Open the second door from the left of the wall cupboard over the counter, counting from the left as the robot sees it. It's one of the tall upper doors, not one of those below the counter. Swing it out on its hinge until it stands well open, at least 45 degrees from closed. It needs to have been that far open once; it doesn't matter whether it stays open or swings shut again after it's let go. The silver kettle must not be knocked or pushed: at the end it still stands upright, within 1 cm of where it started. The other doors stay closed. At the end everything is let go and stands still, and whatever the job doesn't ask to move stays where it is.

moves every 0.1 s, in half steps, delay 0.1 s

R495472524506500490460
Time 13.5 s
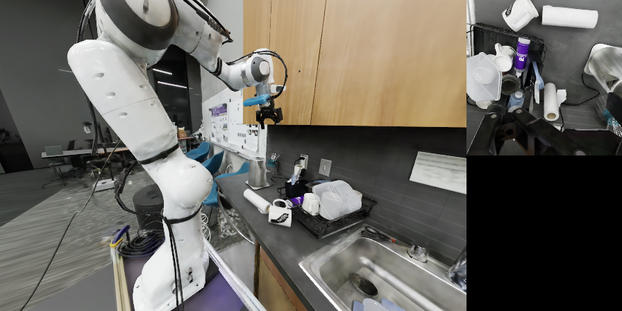C514 R548515426520597514443500582089e451456330

R488442546513500483460
R479406573519500471460
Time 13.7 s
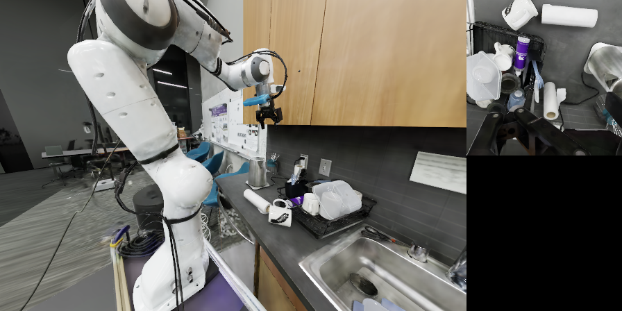C514 R548514427521597515443499582082e451456330

R472380589524500465469
R470366593526502459479
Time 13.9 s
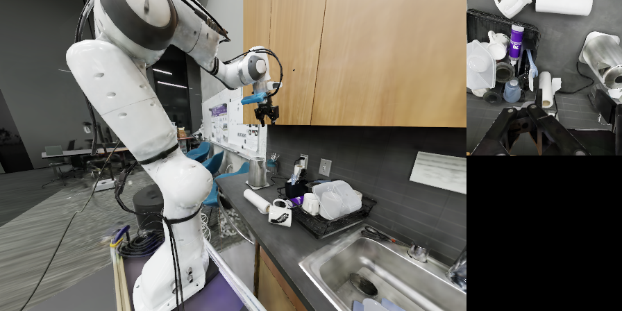C514 R547508434527594521442499582062e450456330

R472364593526502457489
R476366593526502457500
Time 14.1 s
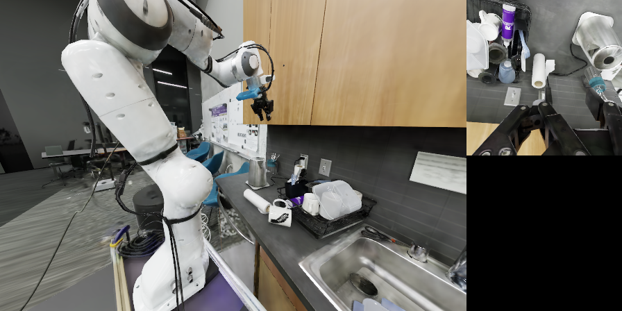C514 R544498441536589527442499581046e448457330

R480368593526502459500
R484368595526504459500
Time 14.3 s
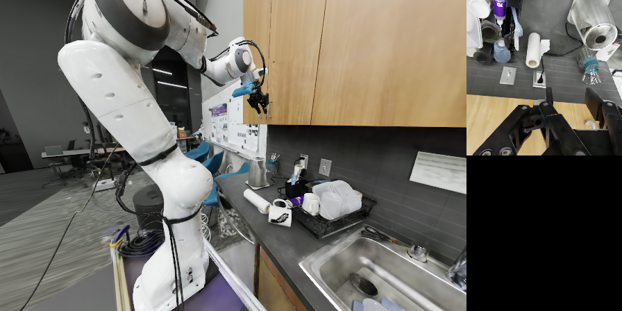C514 R542488449545583533442499581045e446457330

R488368596526504459500
R494386586524504465500
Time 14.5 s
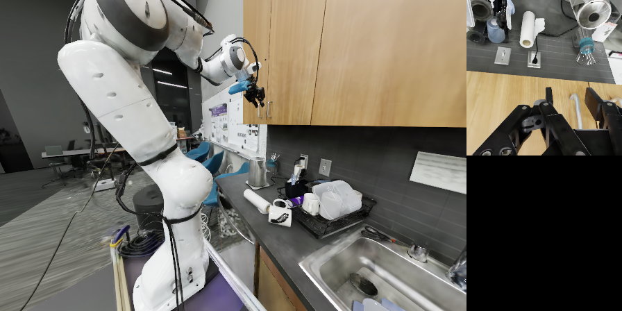C514 R539479456553575539442499581045e445457331

R501404576519502471500
R510440550513502481500
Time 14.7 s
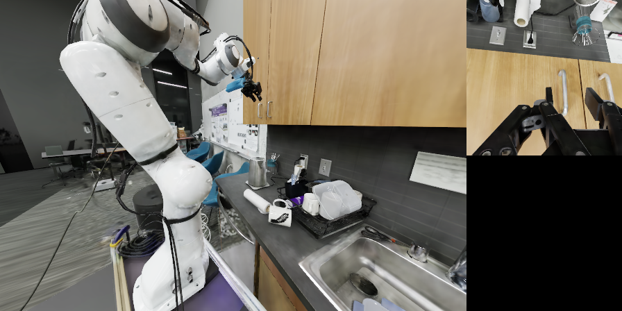C514 R537470462560568543442500582045e444457332

R515466529507502488500
R515484513502502494500
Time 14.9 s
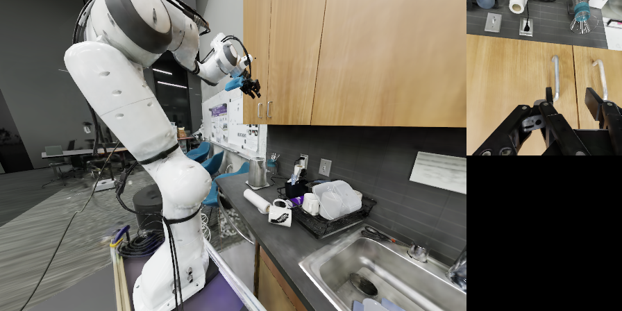C514 R537466466563563545442500581045e445457334

R514488507
R512490505
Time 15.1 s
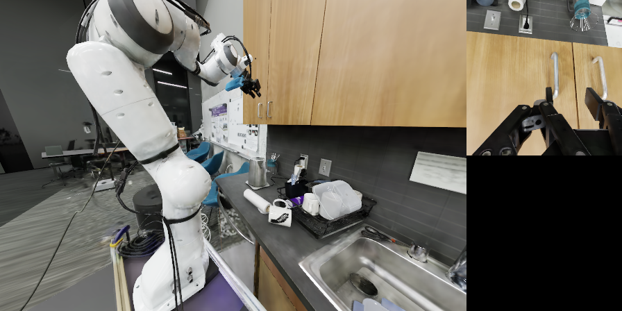C514 R537465467563563545442500582045e445457334

R510490504
R508492504
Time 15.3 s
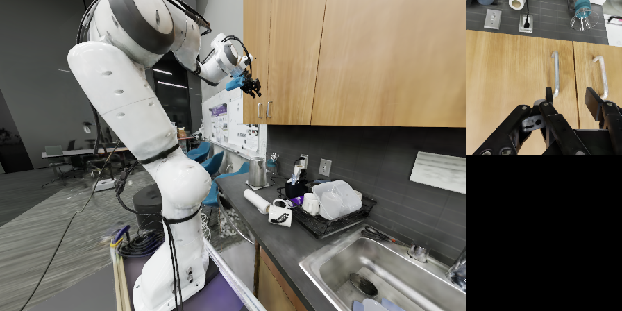C514 R538465467564563545442500582045e445457335

R506496504
hold
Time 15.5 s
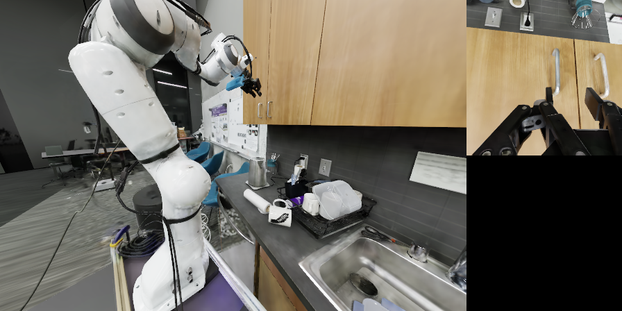C514 R539464467564562545443500582045e446457335

hold
hold
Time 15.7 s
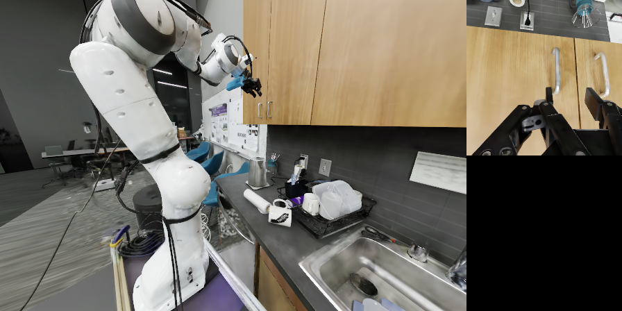C514 R539464467565562545443500582045e446457336

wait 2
R518518511
R539536524
R545542528500502500500
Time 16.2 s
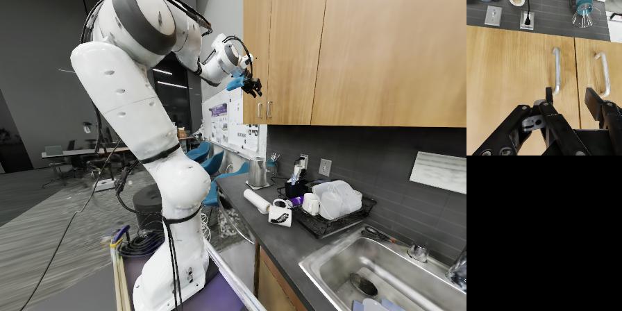C514 R540465468565562545443500582045e446457336

R554554536
R558558541
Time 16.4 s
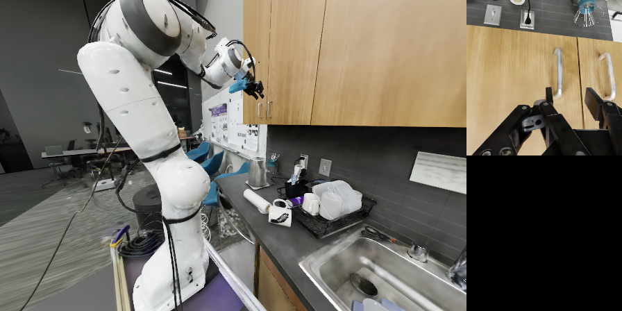C514 R544468470565561545443500582045e449456338

R548548536
R546544536
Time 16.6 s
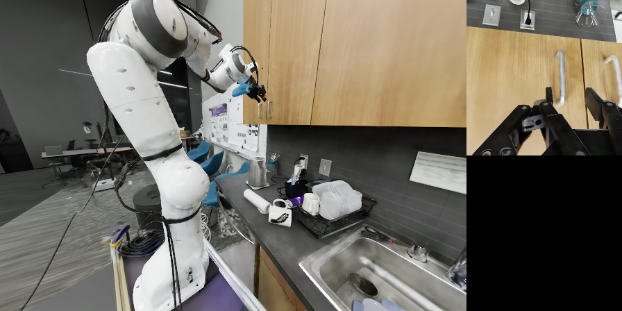C514 R548472473565562544444501583045e451456341

R541536532
R537530530
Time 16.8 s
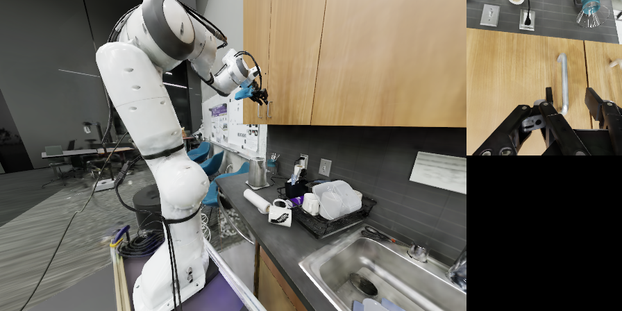C514 R552476475565562544444501583045e454456343

R533526525
R523520521
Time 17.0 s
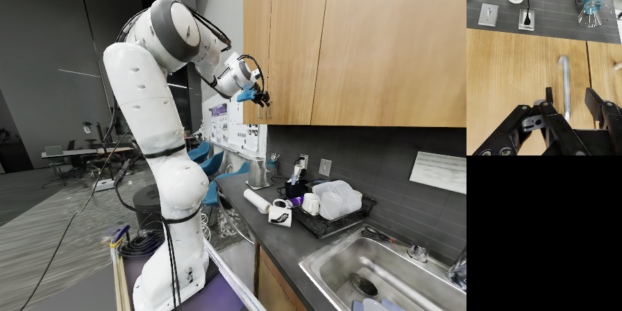C514 R554479477565562544444500583045e457456345

R519516517
R515512515502502500500
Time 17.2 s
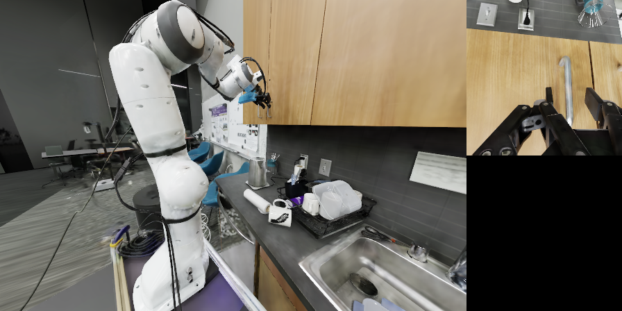C514 R556480478565562544444500583045e459456347

R513510513
R511510513
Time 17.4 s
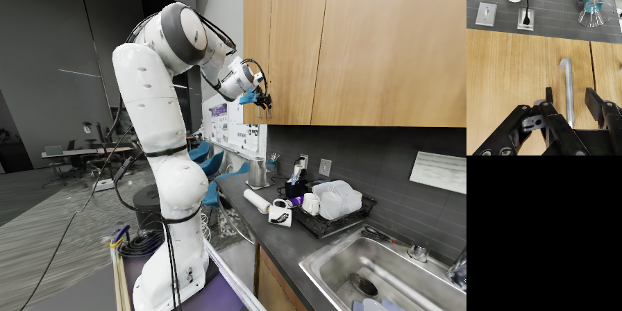C514 R558481479565562544444500583045e460456348

R512512511
R512512511
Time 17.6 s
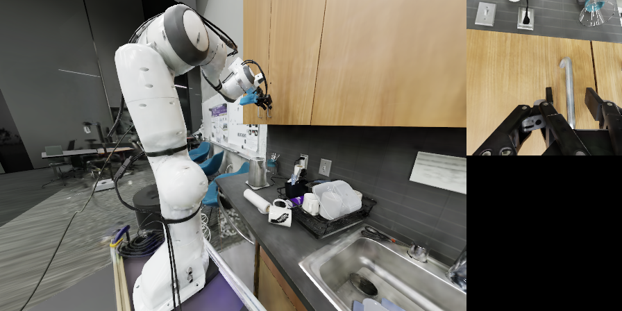C514 R559482480565561544444500583045e461456348

R512510509
R508506506
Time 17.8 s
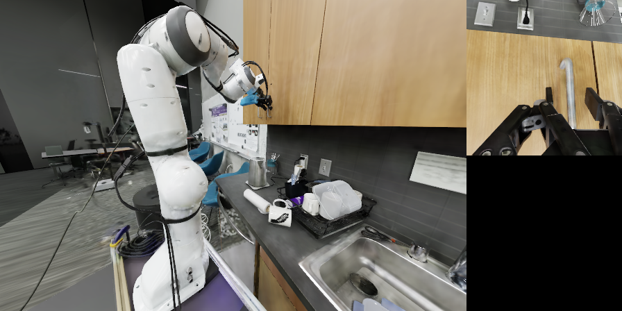C514 R560483481566561544444500583045e462456349

R504502504
hold
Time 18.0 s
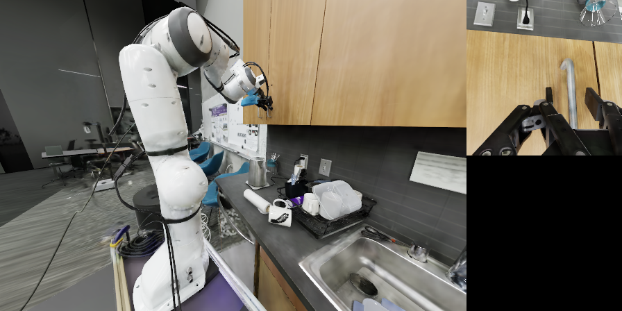C514 R560484481565561544444500583045e462456349

hold
hold
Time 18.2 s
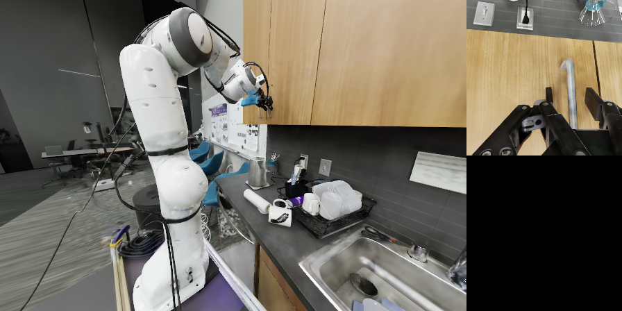C514 R560483481565561544444500583045e463457350

R498502500500500500460
R500502500498500500460
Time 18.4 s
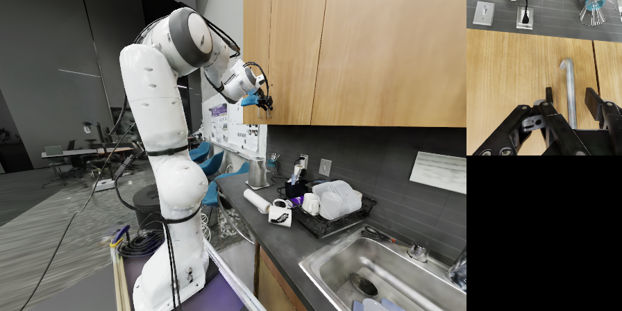C514 R560483481565561544444500583044e463457350

R500502500498500500460
R502504500500500500467
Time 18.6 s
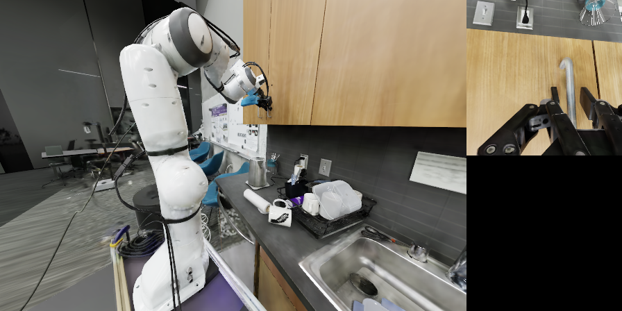C514 R560483481566561544444500583028e463457350

R502502500500500500477
R502502500500500500486
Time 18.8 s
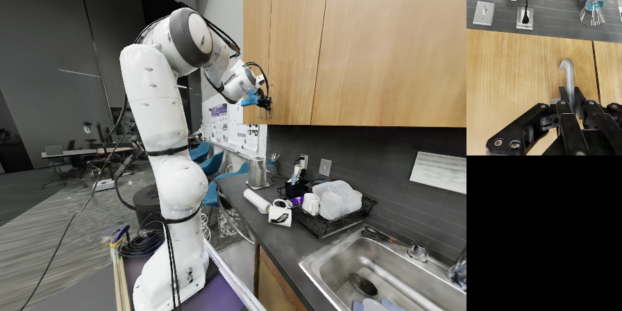C514 R560484482565561544444500583012e463457350

R483502485500494500489
R461502472500488500489
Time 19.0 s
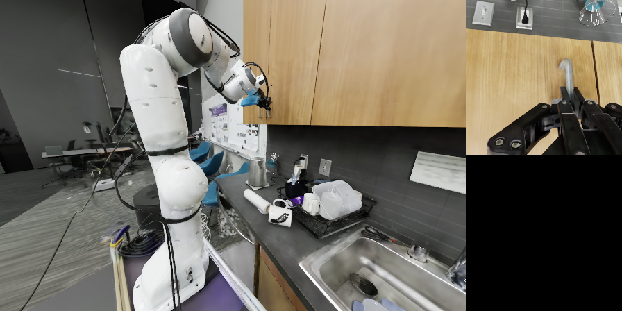C514 R560484482565561544444500583011e463457350

R438502453500480500489
R417502432498474500490
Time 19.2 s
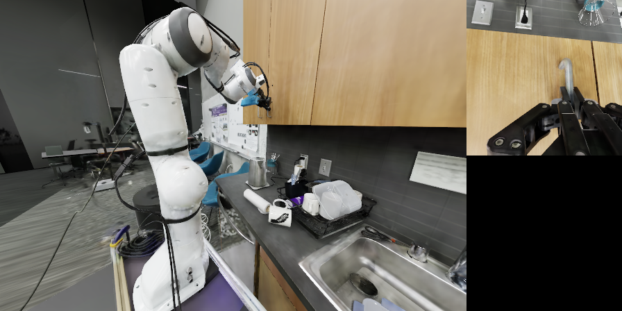C514 R560484481565561546442500582011e462456349

R402502418498472500490
R411502422498478500490
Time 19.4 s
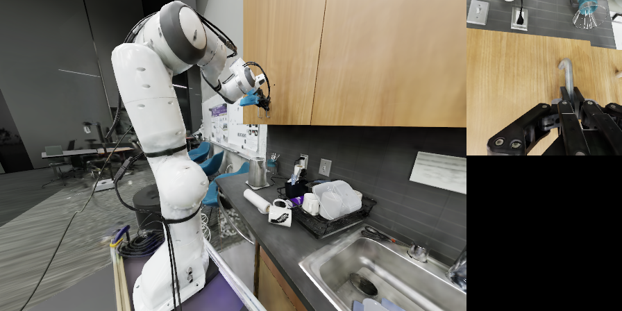C514 R556484479562561550438500578011e459456346

R412502412500480500490
R414502406500478500490
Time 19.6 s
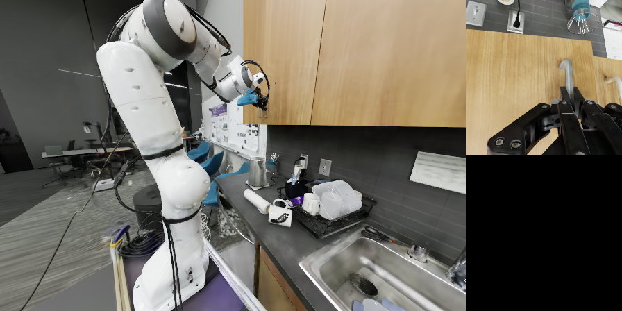C514 R551484475559562552433500575011e454456341

R412502398502474500490
R426502409502480502490
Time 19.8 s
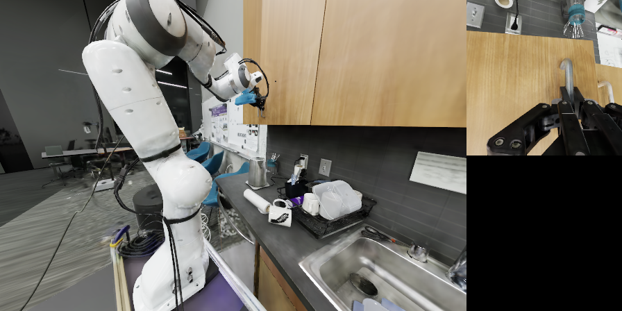C514 R546484471556562555430501571011e451456336

R430502401502480502490
R435500395502478502490
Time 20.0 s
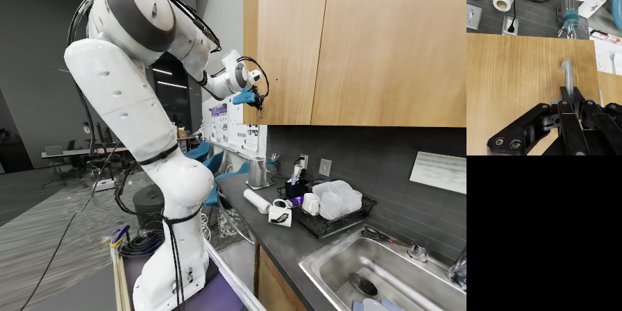C514 R542484466553562558426501567011e448457330

R435500387502474502490
R446500400504478502490
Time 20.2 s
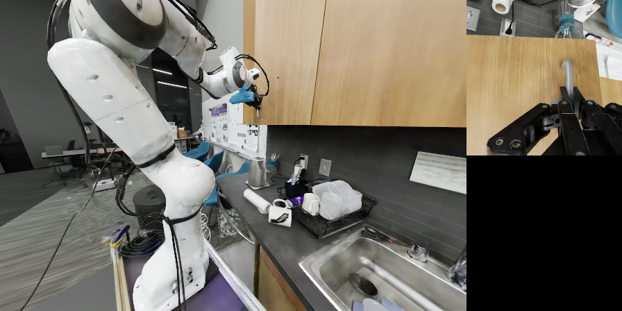C514 R538484462550562560423501563011e445458324

R451500392504478502490
R453500386502478502490
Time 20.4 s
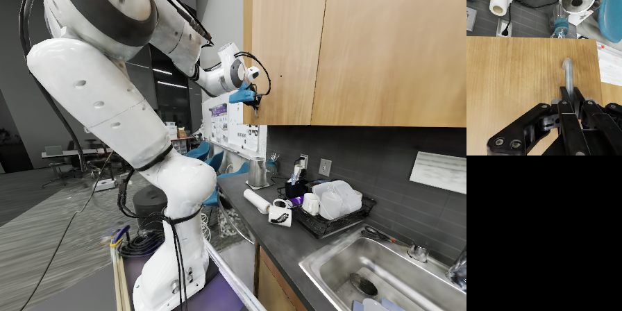C514 R535484457547562563419501559011e444460317

R456500376502476504490
R463500390502480504490
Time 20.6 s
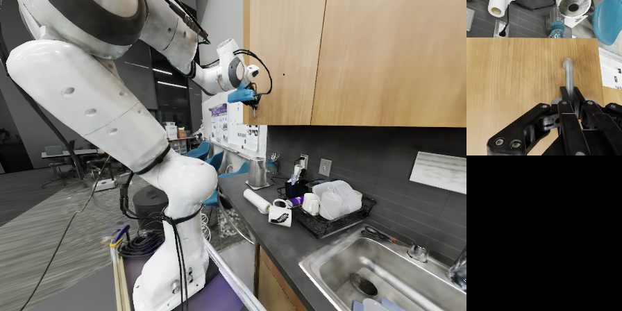C514 R532484451544562565416502555011e443462311

R469500385502478504490
R477500385504478502490
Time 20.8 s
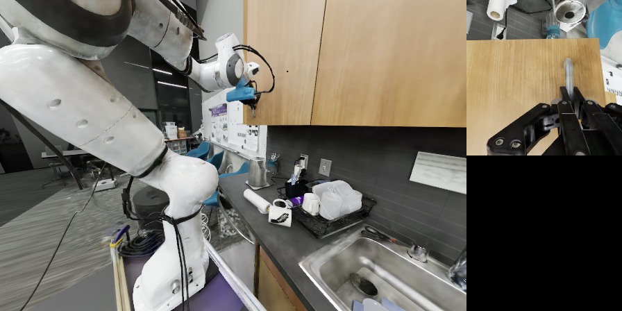C514 R529484445541562567414502551011e442465304

R481500389504476502490
R487500395504478504490
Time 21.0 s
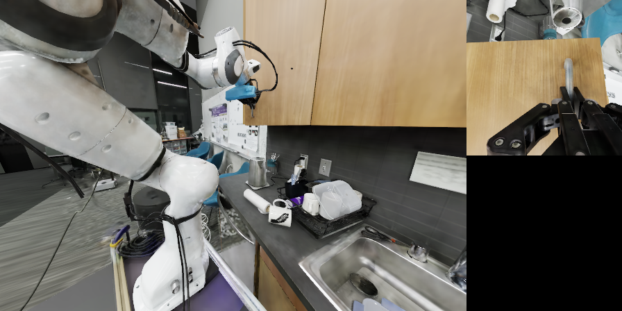C514 R527484439537562569411502546011e442468297

R492500416504484504490
R497498428504486502490
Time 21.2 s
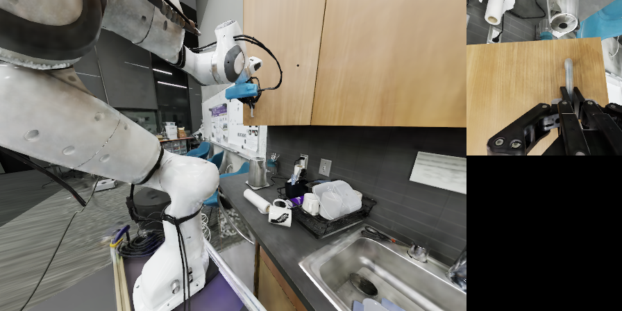C514 R526484433534563570409502542011e442472292

R503498440506488502490
R504498446506488502490
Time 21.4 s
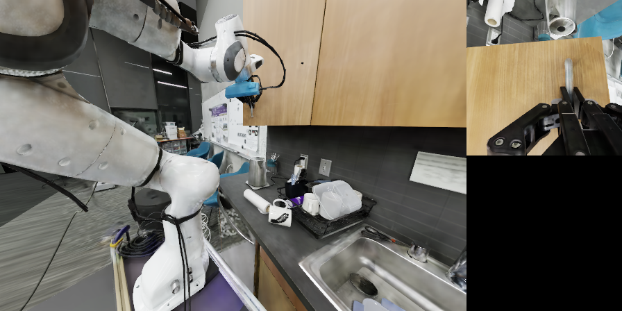C514 R525484429532563571408502540011e442475288

R506498452506490502490
R506498456504490502490
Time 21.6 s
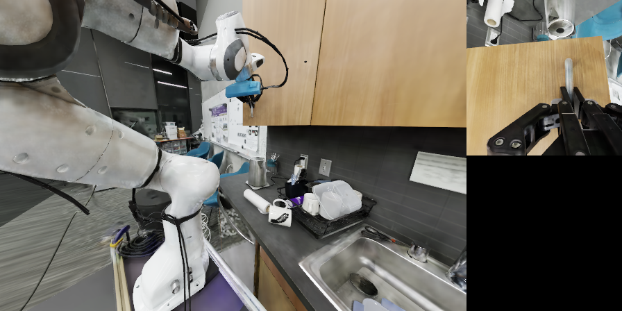C514 R525484427531563572408502538011e442477286

R506498458504492502490
R508498460504492502490
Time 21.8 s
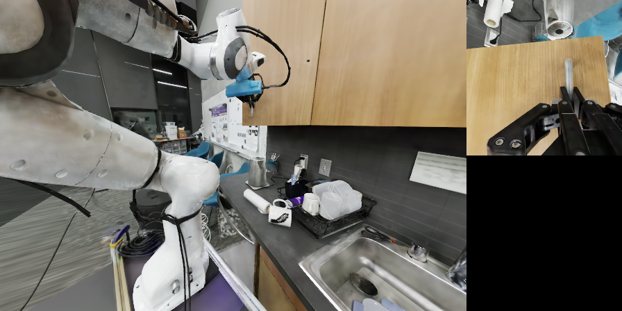C514 R525484425530563572407502537011e442478284

R508498460506492502490
R508498464506492502490
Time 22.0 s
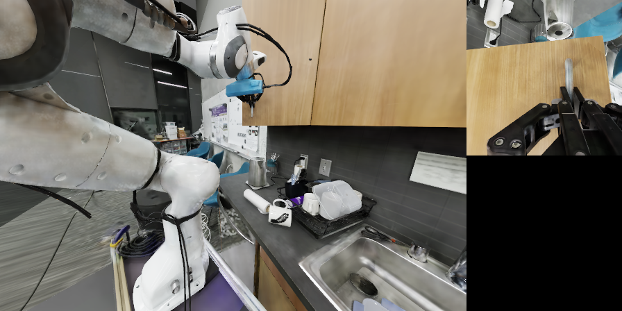C514 R524484423529563572407502536011e442479283

R507498470506492502490
R509498476506494504490
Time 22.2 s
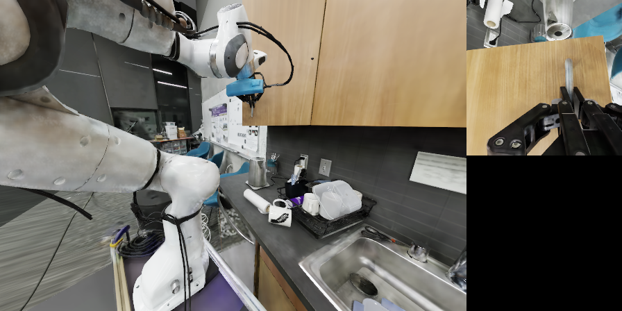C514 R524484422528563573406502535011e442480282

R509498482506496504490
R509498484504496502490
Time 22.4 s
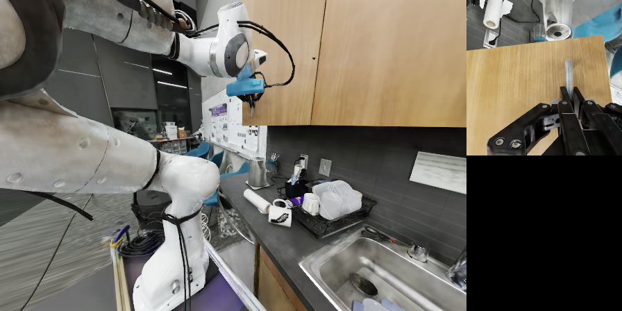C514 R524484421528563573406502534011e442481281

R509498486504496502490
R509498486504496502490
R509498486504496502490
R509498486504496502490
R504498492502498502535
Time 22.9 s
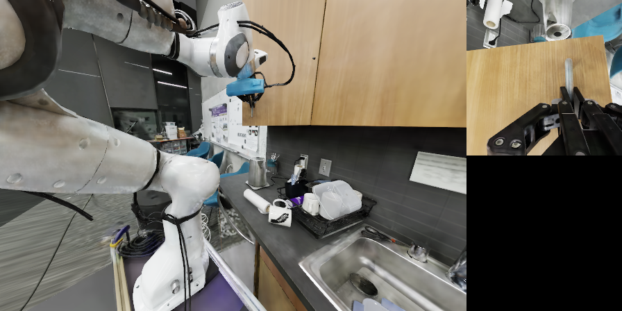C514 R524484421528563573406502534011e442481281

R498498498500500500535
R496492492500500500535
